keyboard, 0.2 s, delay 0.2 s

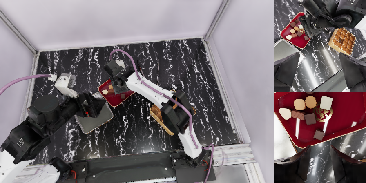R -88 815 384, -16 91 38, 94 3 34, 44. L -172 584 238, 47 40 79, 87 -37 -33, 87. Camera 915, -1 91 42, 100 1 0

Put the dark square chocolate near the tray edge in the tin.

R> d1 w1 x1
